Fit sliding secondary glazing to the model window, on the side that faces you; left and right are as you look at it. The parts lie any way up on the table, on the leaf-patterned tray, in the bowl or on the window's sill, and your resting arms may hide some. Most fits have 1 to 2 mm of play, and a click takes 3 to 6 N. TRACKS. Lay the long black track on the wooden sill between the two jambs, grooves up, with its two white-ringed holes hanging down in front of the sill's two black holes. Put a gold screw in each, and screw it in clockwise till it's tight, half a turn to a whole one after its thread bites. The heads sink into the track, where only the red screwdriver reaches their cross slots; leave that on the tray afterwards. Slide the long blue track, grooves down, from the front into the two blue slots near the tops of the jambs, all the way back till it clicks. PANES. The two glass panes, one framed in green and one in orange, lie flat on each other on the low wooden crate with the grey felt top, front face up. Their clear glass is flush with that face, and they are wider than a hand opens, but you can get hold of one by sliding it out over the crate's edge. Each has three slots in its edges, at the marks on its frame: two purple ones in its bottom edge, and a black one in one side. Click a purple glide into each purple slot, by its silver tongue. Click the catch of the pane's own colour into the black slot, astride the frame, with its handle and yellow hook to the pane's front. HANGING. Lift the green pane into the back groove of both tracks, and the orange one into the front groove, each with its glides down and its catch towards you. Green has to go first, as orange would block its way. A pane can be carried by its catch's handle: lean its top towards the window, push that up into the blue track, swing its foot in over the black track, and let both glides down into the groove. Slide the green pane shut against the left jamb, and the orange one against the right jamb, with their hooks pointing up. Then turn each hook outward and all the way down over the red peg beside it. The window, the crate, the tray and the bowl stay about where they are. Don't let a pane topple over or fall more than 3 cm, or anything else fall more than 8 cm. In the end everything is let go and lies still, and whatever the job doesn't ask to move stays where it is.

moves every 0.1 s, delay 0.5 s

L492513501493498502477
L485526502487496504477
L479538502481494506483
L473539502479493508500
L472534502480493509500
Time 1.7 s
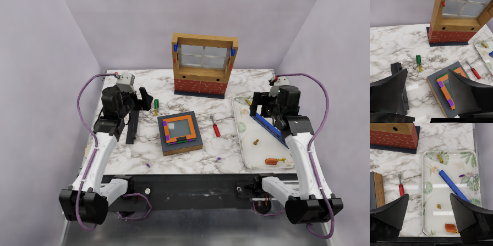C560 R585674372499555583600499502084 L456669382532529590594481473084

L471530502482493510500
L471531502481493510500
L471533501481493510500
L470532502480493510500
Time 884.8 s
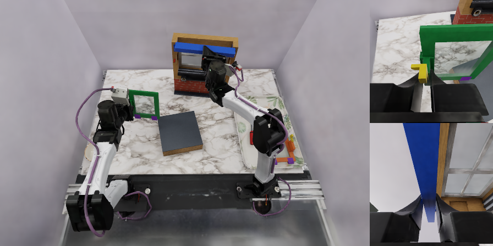C560 R526651435510494599498600506021 L440685379514533593599499485012

R501506503
R500506503
R500506502
R500506502
R500506502
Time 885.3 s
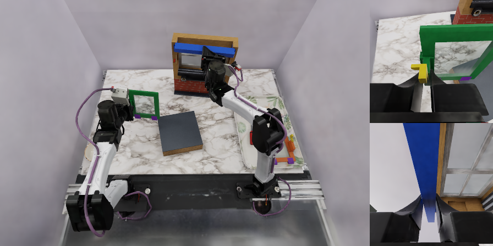C560 R526652435510494599498600506021 L440685379514533593599499485012

R500506502
R500507496
R500507494
R500507493
R500507493
R499506494
R500504495
R500503495
R500503497
R500500498
R500501498
R500502498
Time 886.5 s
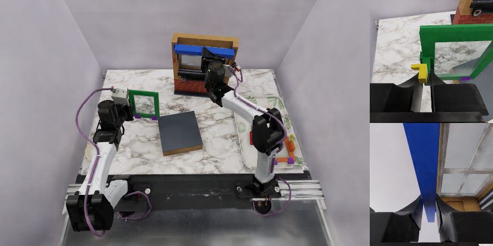C560 R526654435510496599499600504021 L440685379514533593599499485012

R499502498
R499503498
R499504499
R499505499
R498505499
R498506500
R498506500
R498507500
R498509501500500500490
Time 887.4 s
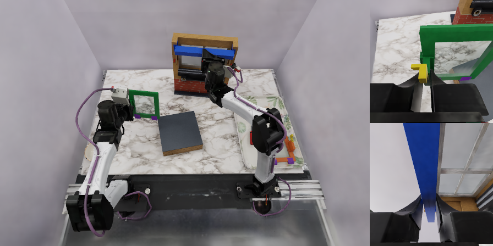C560 R526655435510497599500600503021 L440685379514533593599499485012

R498510501
R497510501
R498509503
R498508503
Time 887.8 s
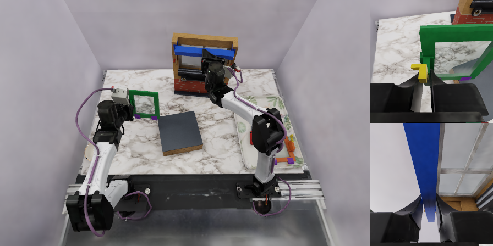C560 R526655435510497599500600504021 L440685379514533593599499485012

R498506503
R499504502
R499504502
R499504502
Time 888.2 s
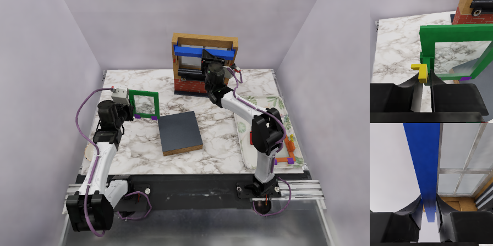C560 R526656435510497599500600503021 L440685379514533593599499485012

R499504503
R499504503
R500500500
R500500500
hold
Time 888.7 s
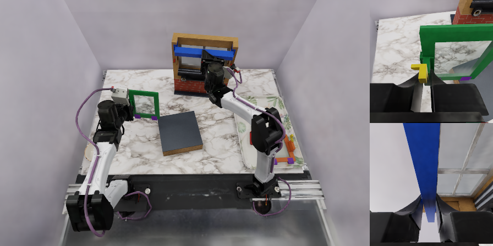C560 R526657435510497599500600503021 L440685379514533593599499485012

hold
hold
hold
hold
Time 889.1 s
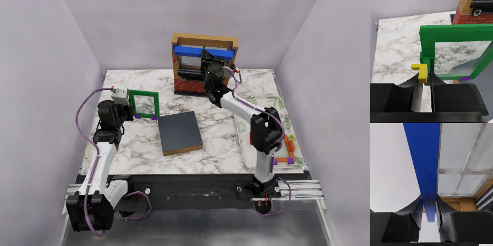C560 R526657436511495599499600505021 L440685379514533593599499485012

hold
R501500501
hold
R501500502
R501499502499500500490
R501499503498500500490
R502499503
R502499504498499500490
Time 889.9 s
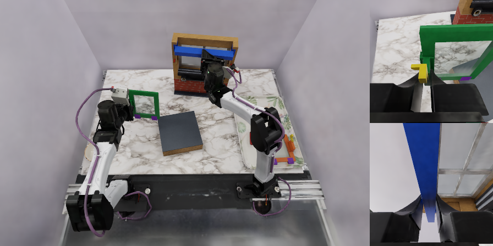C560 R526657436511496599500600504021 L440685379514533593599499485012

R502499504
R502500504
R501500503
R501500502
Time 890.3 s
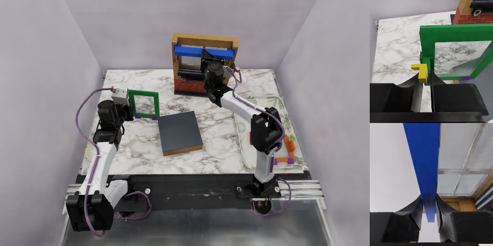C560 R526657436511498599500600502021 L440685379514533593599499485012

R501500503
R501500503
R501500503
R500500502
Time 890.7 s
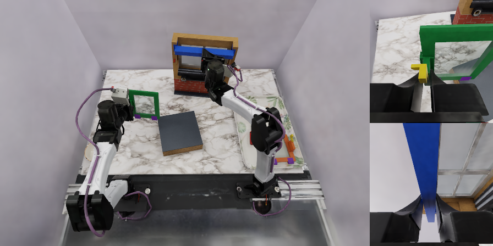C560 R526657437510500599500600501021 L440685379514533593599499485012

R500500502
R500500500
hold
hold
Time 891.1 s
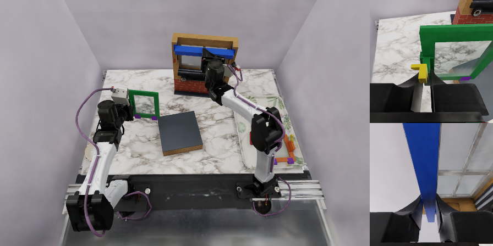C560 R526657437510500599500600500021 L440685379514533593599499485012

hold
hold
hold
hold
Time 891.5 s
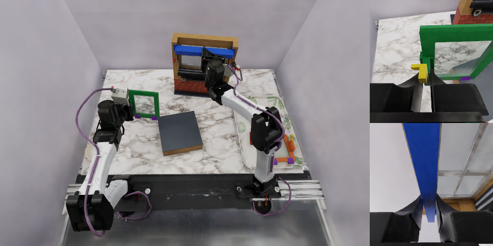C560 R526657437510500599500600501021 L440685379514533593599499485012

hold
R500500502
R500500504
R501499506
R501499508
R501499509
R501499509
R501499509
R501499509499499500490
R502499509
R502499509
R502499507
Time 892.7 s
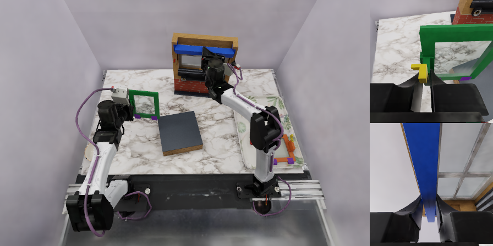C560 R527657439510499599500600501021 L440685379514533593599499485012

R501499505
R501500503
R501500502
R501499502
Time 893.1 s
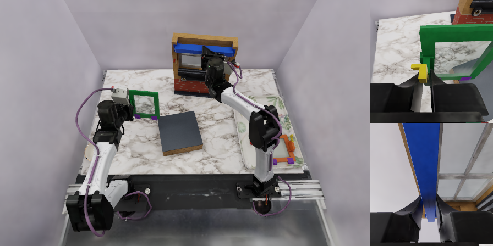C560 R526657441509499600500600501021 L440685379514533593599499485012

R501500502
R501499502
hold
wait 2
R501499501
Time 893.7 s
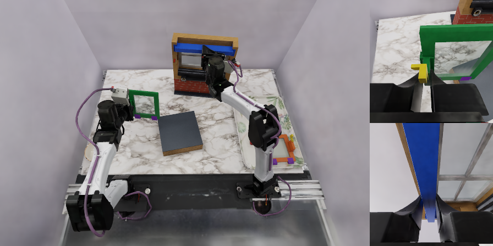C560 R527657442508499600500600501021 L440685379514533593599499485012

hold
hold
hold
R501499505
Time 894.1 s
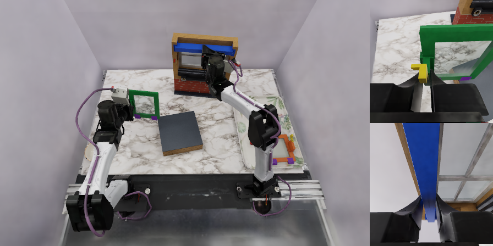C560 R527657443508500600500600500021 L440685379514533593599499485012

R501499505
R501499506
R500500503
R500499503
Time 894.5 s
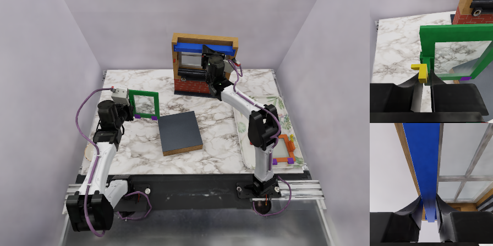C560 R527657443509500600500600500021 L440685379514533593599499485012

R500499503
R500499503
R500499503
R501499503
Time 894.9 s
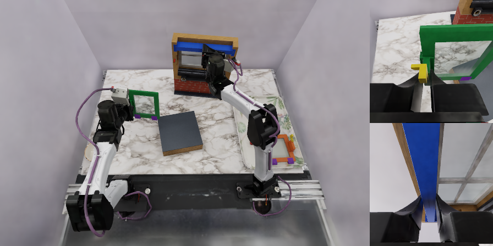C560 R527657444509500600500600500021 L440685379514533593599499485012

R500499502
R500499502
R501499501
R501499500
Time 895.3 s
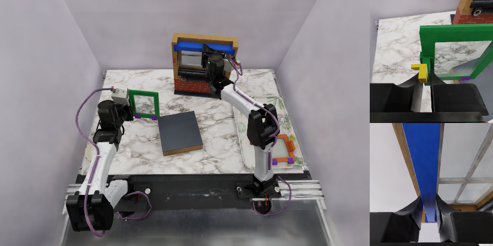C560 R527657445509501600500600499021 L440685379514533593599499485012

hold
hold
R500500499
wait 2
R500500500500500500490
hold
R500500499
R500500498
R500500497
R500500497
R500500497
R500500497
R500500497
R500500497
R500500497
R500500497
R500500497
R500500497
R500500497500500500527
R500500497500500500527
R500500497500500500525
R499500497
R499500497
R500500497
R500499497
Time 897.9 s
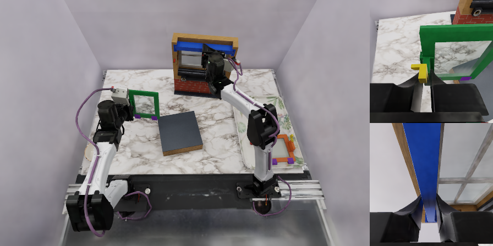C560 R527657445509501600500600499033 L440685379514533593599499485012

R500496497
R500493498
R497492491
R495492483
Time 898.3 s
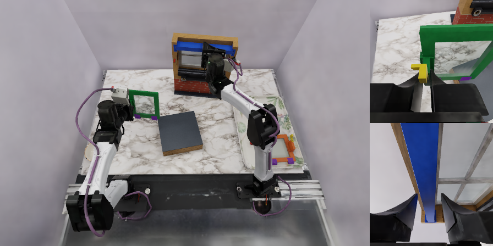C560 R527657445509501600500600499047 L440685379514533593599499485012

R496493469501499500500
R498489458
R498490458
R509489462498500496500
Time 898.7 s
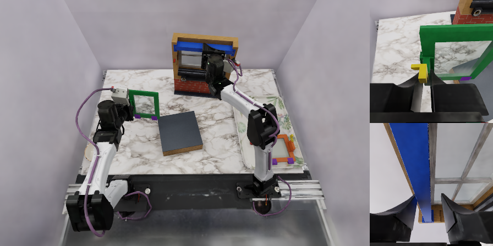C560 R527659444509502600500600498047 L440685379514533593599499485012

R521489467495500492500
R531493468491501488500
R534496467488500485500
R537502469486499483500
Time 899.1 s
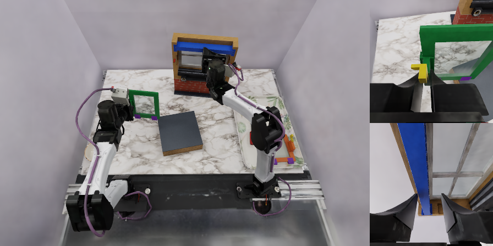C560 R527660436508503600501600497047 L440685379514533593599499485012

R534511472484498482500
R531520474482496481500 L513499507
R527525475481495481500 L526497515
R527528474481494482500 L536496522
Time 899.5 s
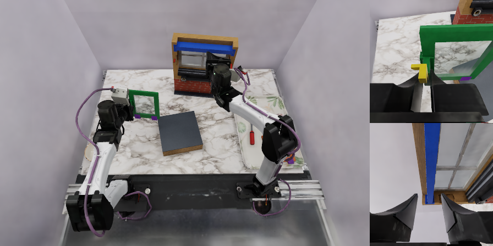C560 R532654425508505600505600495047 L440685379514533593599499485012

R520526479484494485500 L530491521
R520526479484493486489 L525484524504495498490
R521527478484492486489 L524480527505494497490
R525529476483492485492 L530479531505494497490
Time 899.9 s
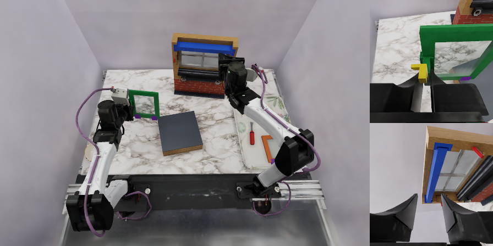C560 R544650416509512599517598487047 L441686380514534593599500485012

R520525480485493487500 L526482525505496497490
R519525479486492488500 L526483524505495497490
R518528479485490488500 L526483524505495497490
R523531477483489487500 L532481529505495497490
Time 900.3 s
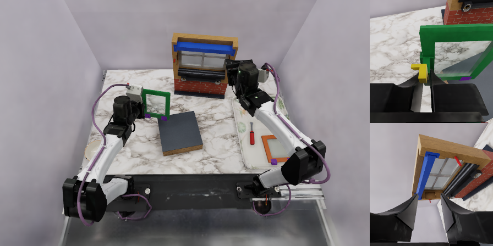C560 R551652409507522597528593477041 L452688384517538591598501481012

R518526481486491489500 L527483524505496497490
R517526479486490489500 L527483524505496497490
R516528478485489489500 L527483525505495497490
R522531476483488488500 L533482529504495497490
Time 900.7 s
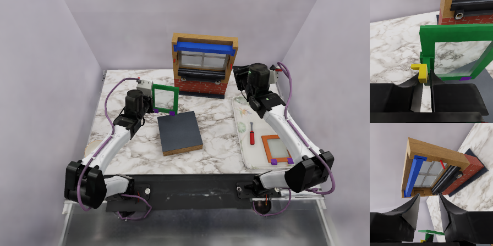C560 R559655404504531595538587470037 L462687391517538591598501481012

R518527480486490490500 L527484523504496496490
R517526479486489491500 L529485521504496496490
R516526477486488491500 L528485522503496497490
R522528475484487490500 L534484528503495497490
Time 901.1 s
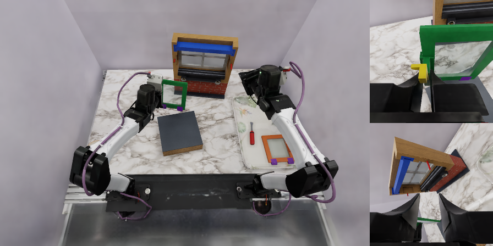C560 R567660398502540592548580465037 L472686397517537591598501481012

R518524479486490491500 L527487522503496497490
R515523478486488491500 L528492518501496498490
R515521477486487491500 L527494518500496498490
R521521475486487491500 L534491525501496498490
